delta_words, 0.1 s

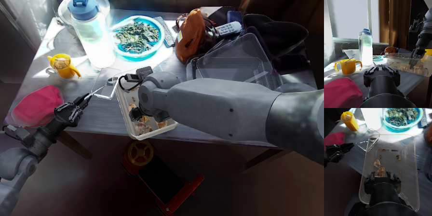R -75 673 311, -24 94 25, 89 10 44, 56. L -267 638 369, 57 7 82, 82 0 -57, 14. Camera 697, -1 89 45, 100 1 0

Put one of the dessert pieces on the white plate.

R down 2 near 1 close 3 L tipaway 0 close 14
